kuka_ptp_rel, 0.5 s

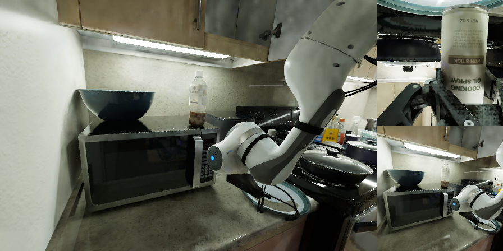R joints 7 23 6 -127 -78 99 149, 526 -121 135, 12 -95 -29, 99 14 -4, 52. Camera 169 468 413, 85 -48 -21, -48 -88 5

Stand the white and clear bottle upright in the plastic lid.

PTP_REL {A1 0.89, A2 2.85, A3 -0.81, A4 2.06, A5 -0.16, A6 -2.77, A7 1.75}
GRIP(12.6)
